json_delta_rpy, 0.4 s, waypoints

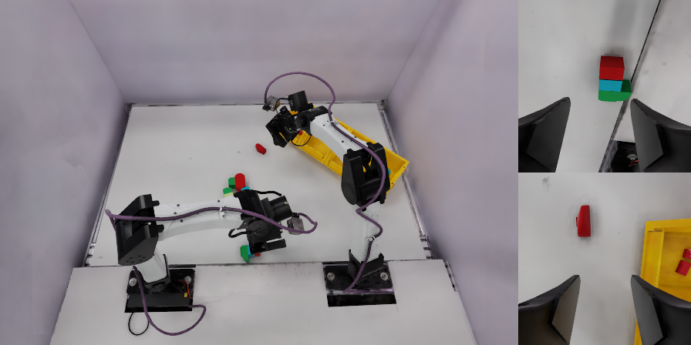R 480 -84 117, 44 48 -75, 78 -62 6, 52. L 104 6 96, 6 -20 -98, -99 -16 -3, 64. Camera -171 6 947, 51 -1 -86, -2 -100 0

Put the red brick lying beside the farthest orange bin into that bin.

{"right": {"position": {"x": 17.8, "y": 57.8, "z": -42.0}, "rotation": {"roll": 5.2, "pitch": 1.6, "yaw": 2.3}}, "left": {"position": {"x": -12.1, "y": 6.0, "z": -22.7}, "rotation": {"roll": 2.7, "pitch": 2.1, "yaw": -2.8}, "grip": 0.67}}
